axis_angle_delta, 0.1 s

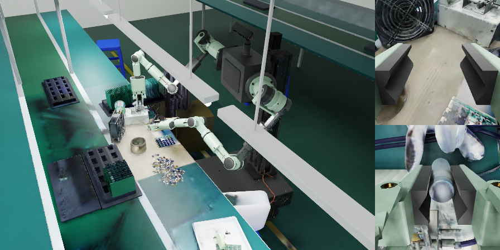R 489 -475 96, -1 1 -100, -99 15 1, 16. L 492 -108 144, 48 -77 -42, -85 -53 0, 44. Camera 867 1535 1282, -28 -78 -56, -94 34 0

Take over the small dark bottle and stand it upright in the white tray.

right position: 0.0 0.0 1.3; rotation: -0.26 -0.92 0.31 0.3; gripper: 0.6
left position: -0.1 -0.1 -0.2; rotation: 0.94 0.08 0.32 0.2; gripper: 4.6
